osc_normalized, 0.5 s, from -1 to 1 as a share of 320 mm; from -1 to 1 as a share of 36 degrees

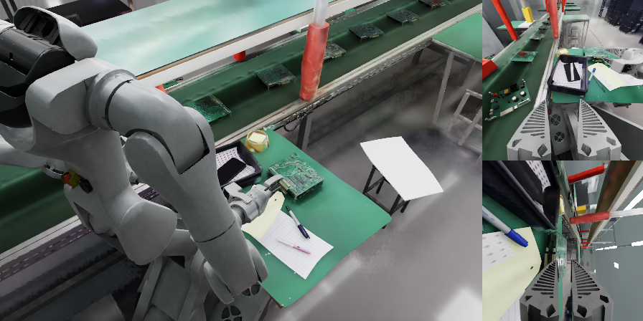R 469 -196 87, 96 -6 -29, 28 -9 96, 33. L 230 132 147, 68 -17 -72, -26 -96 -2, 76. Camera -266 -536 1046, 57 38 -73, 56 -83 0

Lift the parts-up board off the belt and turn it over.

[0.000, 0.000, 0.000, 0.000, 0.000, 0.000, 0.43, -0.037, 0.001, -0.029, 0.025, 0.036, -0.005, -0.30]
